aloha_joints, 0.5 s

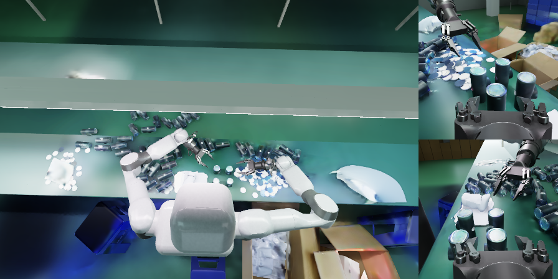R joints 14 7 -81 88 57 27 -66, 342 -248 148, -2 88 -47, 100 1 -1, 69. L joints -3 -60 58 -72 -40 -10 72, 375 -54 137, -49 -73 -47, -83 55 1, 69. Camera 39 -47 1330, 40 0 -92, 3 -100 1
[-0.055, -1.039, 1.005, -1.259, -0.698, -0.181, 1.258, 0.77, 0.241, 0.125, -1.421, 1.543, 0.992, 0.469, -1.152, 0.78]

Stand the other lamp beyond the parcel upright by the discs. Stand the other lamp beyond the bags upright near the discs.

[-0.079, -1.019, 0.991, -1.271, -0.715, -0.173, 1.281, 0.78, 0.271, 0.090, -1.401, 1.546, 1.003, 0.452, -1.194, 0.78]
